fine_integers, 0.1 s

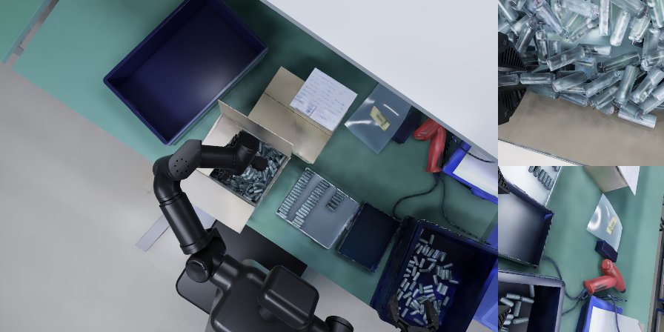R 260 -445 290, 74 32 -59, 39 -92 0, 108. L 246 358 79, -48 15 -86, -86 -24 45, 18. Camera 274 252 1513, 4 3 -100, 55 -83 0
25984,-44505,29004,-26009,-5287,-13102,10780,24552,35838,7908,22107,-18040,-7198,1814

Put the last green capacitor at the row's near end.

25984,-44505,29004,-26009,-5287,-13102,10780,24268,36084,7119,22029,-18026,-7202,1744
